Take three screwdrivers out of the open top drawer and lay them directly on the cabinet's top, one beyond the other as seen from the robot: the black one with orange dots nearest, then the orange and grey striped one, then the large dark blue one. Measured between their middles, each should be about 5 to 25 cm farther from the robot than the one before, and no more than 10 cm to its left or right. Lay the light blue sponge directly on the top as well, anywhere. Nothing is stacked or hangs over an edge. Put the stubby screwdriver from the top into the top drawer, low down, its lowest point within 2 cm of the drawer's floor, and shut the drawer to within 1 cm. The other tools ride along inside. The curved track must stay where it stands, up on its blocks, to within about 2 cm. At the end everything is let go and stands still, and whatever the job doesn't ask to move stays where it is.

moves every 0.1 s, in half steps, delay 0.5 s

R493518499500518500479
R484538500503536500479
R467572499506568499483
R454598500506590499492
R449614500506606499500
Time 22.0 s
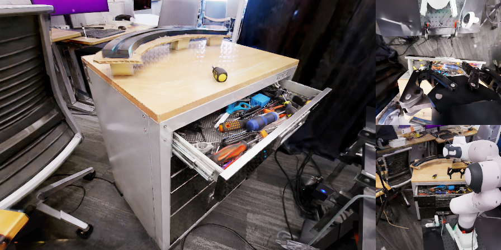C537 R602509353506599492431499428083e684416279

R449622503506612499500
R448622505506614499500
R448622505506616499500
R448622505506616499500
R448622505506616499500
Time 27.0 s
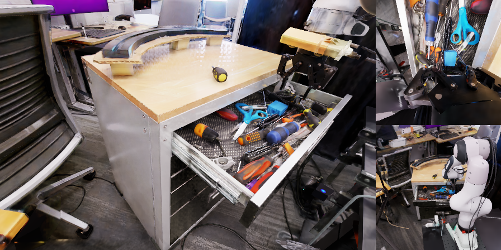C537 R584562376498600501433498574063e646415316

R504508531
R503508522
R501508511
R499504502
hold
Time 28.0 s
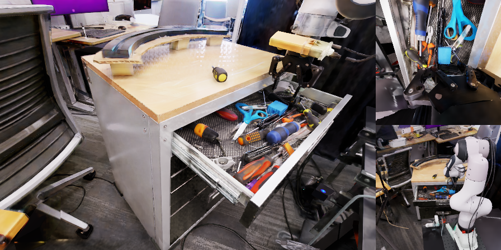C537 R583565381500600499433500574063e644418324

R501496496
R501496496
R501496496
R498514496501498498500
R497534498
R497554498
R497570500499498502500
R495576503
R495576506
R494570508
R491564511
R488546511
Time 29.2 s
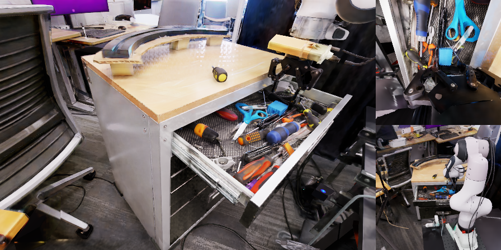C537 R583568380502600500432501573063e642419326

R487532513
R487522513503500502478
R489520514503500502478
R490520513502500504481
R490520513502500504491e489514517
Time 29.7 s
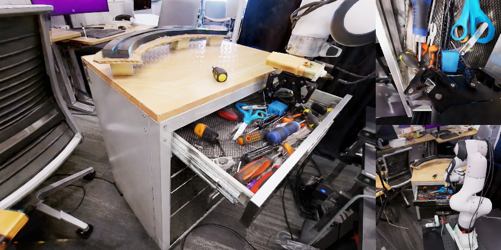C537 R584578379501600499431502573063e639423332

R495528506
R498526503
R498526503
R498526503
R500512500
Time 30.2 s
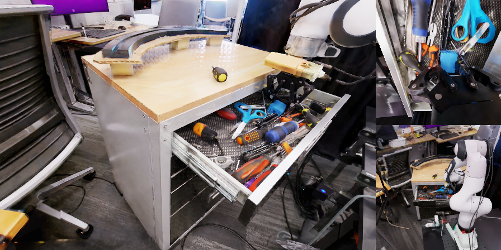C537 R583577380501600500431501573041e638423332

R503498500
R505472497
R507448495
R508406493
R513368490
R516368490
R518382487
R521422483
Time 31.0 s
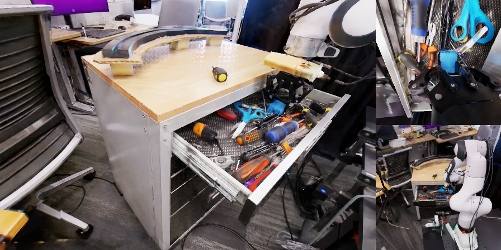C537 R582576380501600500432500573041e639422330

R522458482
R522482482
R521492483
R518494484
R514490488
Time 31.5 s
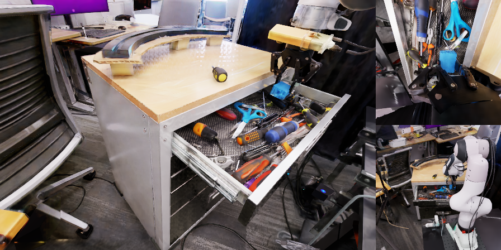C537 R581557381500600502432499573041e645417320

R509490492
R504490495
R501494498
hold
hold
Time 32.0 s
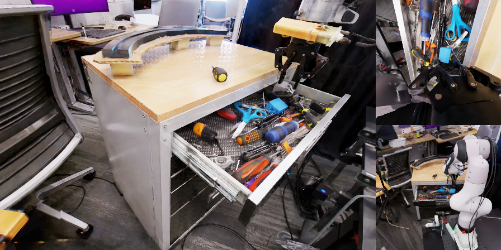C537 R583556380500600500432500573041e647415316

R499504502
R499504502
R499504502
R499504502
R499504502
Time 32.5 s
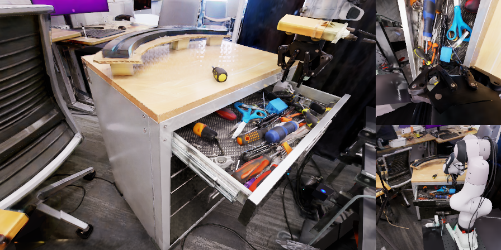C537 R584554379500600500431500573041e648414315

R499504502
R497504500
R495510503502474501538
R492518507503446500538
R488524511504420501535
R486528517507406501526
R484532520509400502517
R483532522509396502508
R483534522509394502500
R481532523510392503500
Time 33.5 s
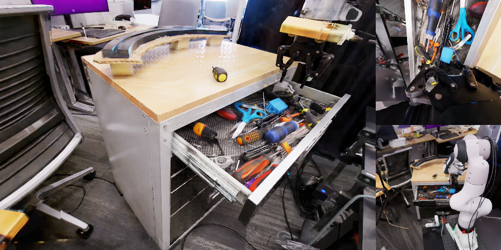C537 R584556378501600499418501557062e647415316

R480532525510392503500
R480534522510394503500
R481538521508410503500
R479542519508424503500
R481548518506450502500
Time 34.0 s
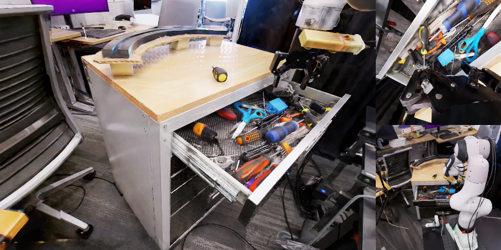C537 R583561380500600502400500494079e646417320

R479552517505472504500
R479552517505486504500
R481552518505492504500
R481548518505496504500
R479544514
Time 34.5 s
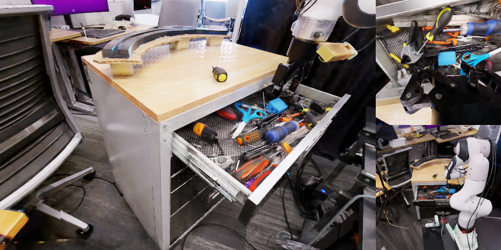C537 R583569381498600504418500443079e644420328

R477530513
R477520510
R479518507503500502479
R479518507503500502479
R479518504503498502482e480514512
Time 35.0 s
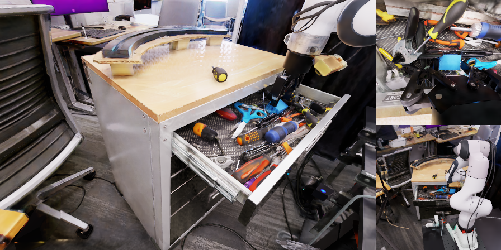C537 R583576382497600504421500439079e642423333

R480524499500498503491
R486528499
R488524503
R489520507
R491518508
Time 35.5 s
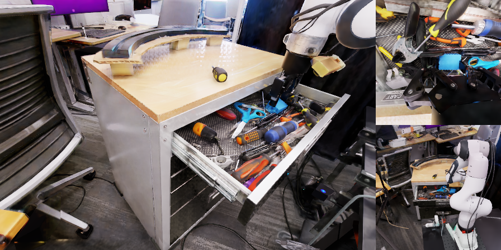C537 R582575384497600505421501439058e641423334

R496502505
R503482502
R507456501
R510432497
R511390496
